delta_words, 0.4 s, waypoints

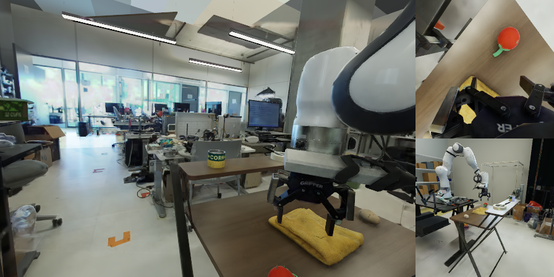R 215 230 322, 1 100 0, -94 1 33, 89. Camera 329, 1 16 99, 100 -6 0

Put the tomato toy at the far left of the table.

R left 37 up 1 near 38 tipaway 0 open 1
